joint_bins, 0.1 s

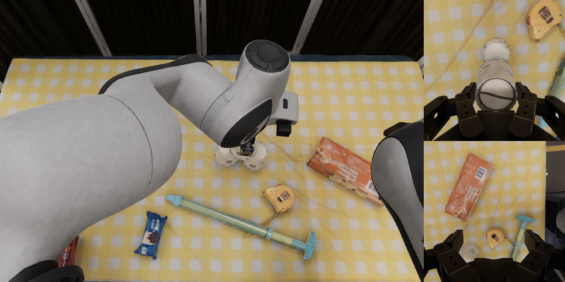R joints -4 -38 -8 -152 -5 114 38, 333 -329 295, -1 0 -100, -100 3 1, 85. L joints -21 11 -15 -126 4 135 8, 447 -73 157, -1 0 -100, -100 2 1, 56. Camera 150 -12 872, 37 3 -93, 8 -100 0

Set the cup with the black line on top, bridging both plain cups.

128 128 128 128 128 128 128 255 128 129 128 128 128 129 128 175
